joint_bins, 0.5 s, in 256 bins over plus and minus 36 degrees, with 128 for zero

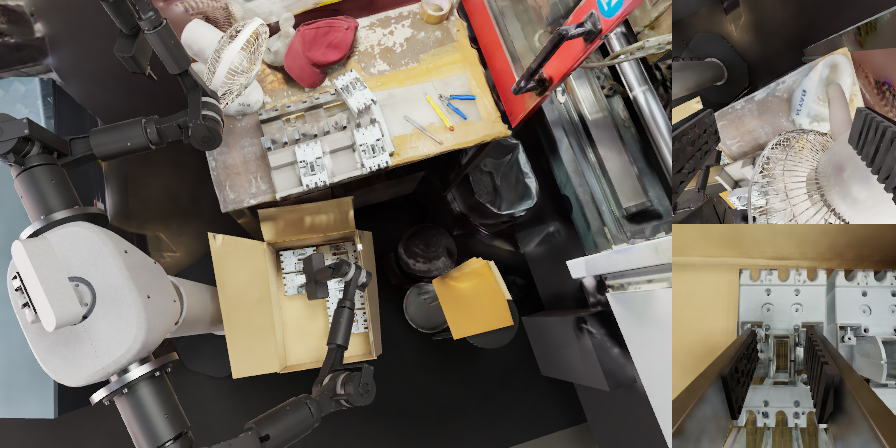R joints -41 84 11 -50 80 81 -118, 377 -117 -234, -43 18 -88, 38 92 0, 29. L joints -2 107 -119 -99 110 151 -44, 341 501 292, -1 -2 -100, 65 76 -2, 80. Camera 413 -279 1342, 10 17 -98, 86 -51 0

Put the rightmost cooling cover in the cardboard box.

151 119 137 96 140 141 170 208 128 128 128 128 128 128 128 255
